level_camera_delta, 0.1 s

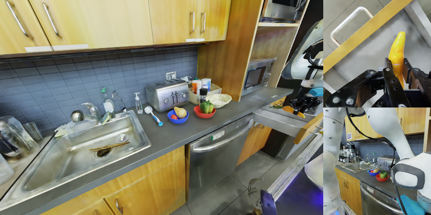R 821 396 561, 0 100 1, -96 0 26, 20. Camera 538, -5 43 90, 99 11 0

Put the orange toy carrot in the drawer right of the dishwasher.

R505555506499499500480
